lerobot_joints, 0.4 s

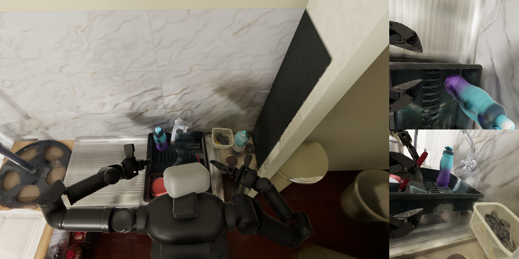R joints 27 -54 -4 -119 -111 32 3, 374 -163 105, 56 74 -37, 3 -47 -88, 57. L joints 75 92 52 -136 118 11 42, 406 252 112, 57 -18 -80, 0 -98 22, 57. Camera -158 -23 1375, 52 -2 -85, -4 -100 1
{"right_j1.pos": 26.8, "right_j2.pos": -54.3, "right_j3.pos": -4.0, "right_j4.pos": -119.1, "right_j5.pos": -110.5, "right_j6.pos": 31.7, "right_j7.pos": 2.6, "right_grip.pos": 62, "left_j1.pos": 74.9, "left_j2.pos": 91.7, "left_j3.pos": 51.9, "left_j4.pos": -135.7, "left_j5.pos": 117.9, "left_j6.pos": 11.3, "left_j7.pos": 42.1, "left_grip.pos": 61}

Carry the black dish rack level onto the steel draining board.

{"right_j1.pos": 24.9, "right_j2.pos": -53.8, "right_j3.pos": -2.4, "right_j4.pos": -118.3, "right_j5.pos": -110.2, "right_j6.pos": 31.7, "right_j7.pos": 2.2, "right_grip.pos": 60, "left_j1.pos": 75.4, "left_j2.pos": 92.8, "left_j3.pos": 51.5, "left_j4.pos": -135.0, "left_j5.pos": 117.6, "left_j6.pos": 10.1, "left_j7.pos": 41.8, "left_grip.pos": 60}
